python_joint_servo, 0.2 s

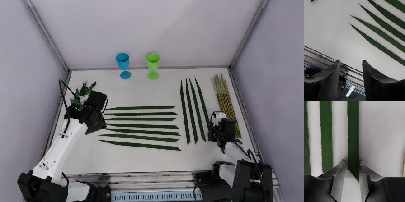R joints -17 60 12 0 -9 -9, 228 -354 18, 68 -5 -73, -8 -100 -1, 22. L joints -25 80 79 -72 -22 -39, 255 233 218, 40 22 -89, 32 -94 -9, 36. Camera -132 26 985, 54 -7 -84, -14 -99 -1
right.servo_j([-0.292, 1.054, 0.212, -0.002, -0.155, -0.155])
right.gripper.move(0.022)
left.servo_j([-0.444, 1.398, 1.379, -1.262, -0.379, -0.673])
left.gripper.move(0.036)

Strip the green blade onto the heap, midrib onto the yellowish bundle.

right.servo_j([-0.290, 1.061, 0.210, -0.038, -0.161, -0.158])
right.gripper.move(0.015)
